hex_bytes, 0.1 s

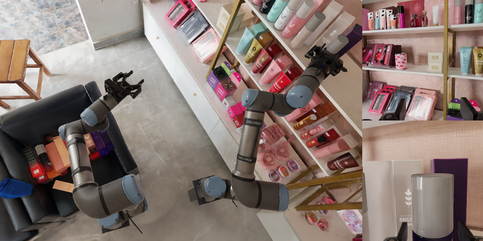R 700 652 618, 64 0 77, 77 1 -64, 66. L -101 945 622, 64 1 77, 77 0 -64, 71. Camera 1520, 11 92 39, 99 -12 0

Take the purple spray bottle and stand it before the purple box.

8118057958008008003F98008008008008008002DD
